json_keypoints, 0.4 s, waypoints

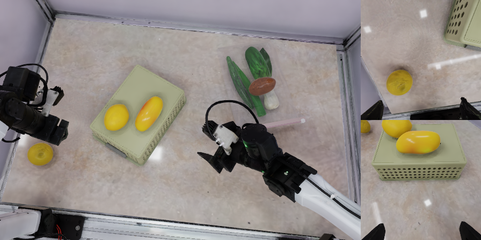R 270 -53 165, 35 72 -60, 90 -44 -1, 83. L 256 394 168, 8 0 -100, -23 -97 -2, 88. Camera 71 20 920, 32 2 -95, 10 -100 1
{"right": {"points": [227.6, -139.5, 236.9, 223.4, -30.5, 164.8, 316.0, -76.4, 164.2]}, "left": {"points": [247.3, 393.5, 288.1, 244.4, 341.4, 167.5, 268.6, 446.1, 169.5]}}

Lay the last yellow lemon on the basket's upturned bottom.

{"right": {"points": [227.5, -139.5, 236.9, 223.9, -30.8, 164.9, 315.4, -76.0, 164.5]}, "left": {"points": [197.8, 472.5, 274.9, 206.7, 413.2, 156.2, 227.1, 525.9, 156.8]}}
